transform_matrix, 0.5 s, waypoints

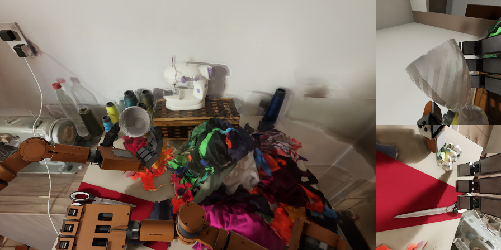R 227 283 20, 17 3 -98, -78 -61 -15, 56, tips -132 -49 135, -157 -114 132, -133 -141 130, -109 -167 117. L 571 200 208, 69 -16 71, -23 -97 0, 47, tips -129 47 139, -160 128 118, -130 152 119, -94 164 107. Base. Camera 83 0 679, 71 0 -70, 0 -100 -1
right matrix: 0.602 -0.779 0.173 0.227 -0.794 -0.608 0.026 0.283 0.085 -0.153 -0.985 0.020; gripper: 0.056; thumb: -0.132 -0.049 0.135; index: -0.157 -0.114 0.132; middle: -0.133 -0.141 0.130; ring: -0.109 -0.167 0.117
left matrix: -0.691 -0.227 0.687 0.571 0.160 -0.974 -0.161 0.200 0.705 -0.001 0.709 0.208; gripper: 0.047; thumb: -0.129 0.047 0.139; index: -0.160 0.128 0.118; middle: -0.130 0.152 0.119; ring: -0.094 0.164 0.107
base: 0.000 0.000 0.000

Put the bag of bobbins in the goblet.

right matrix: 0.599 -0.781 0.177 0.231 -0.795 -0.606 0.023 0.286 0.089 -0.154 -0.984 0.016; gripper: 0.015; thumb: -0.133 -0.053 0.131; index: -0.141 -0.098 0.119; middle: -0.088 -0.100 0.114; ring: -0.068 -0.126 0.102
left matrix: -0.691 -0.228 0.686 0.571 0.160 -0.974 -0.162 0.200 0.705 -0.002 0.709 0.208; gripper: 0.045; thumb: -0.129 0.048 0.139; index: -0.160 0.129 0.118; middle: -0.130 0.152 0.120; ring: -0.094 0.165 0.108
